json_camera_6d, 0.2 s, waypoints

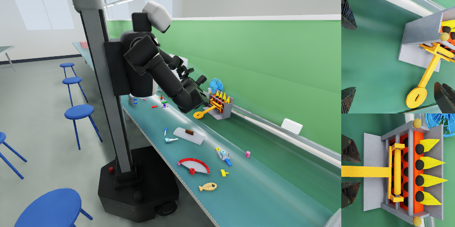R 273 -67 1212, 63 49 60, 39 47 -79, 31. L 196 -169 1417, 39 92 -8, -80 29 -53, 92. Camera 647, 0 -86 -51
{"right": {"position": [0.273, -0.067, 1.212], "rotation": [0.671, -0.733, -0.111, 0.386, 0.473, -0.792], "gripper": 0.031}, "left": {"position": [0.196, -0.169, 1.417], "rotation": [0.464, -0.266, -0.845, -0.796, 0.294, -0.529], "gripper": 0.092}}

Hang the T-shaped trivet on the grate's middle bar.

{"right": {"position": [0.312, -0.071, 1.228], "rotation": [0.607, -0.773, -0.185, 0.369, 0.481, -0.796], "gripper": 0.032}, "left": {"position": [0.196, -0.169, 1.417], "rotation": [0.464, -0.266, -0.845, -0.796, 0.294, -0.529], "gripper": 0.092}}
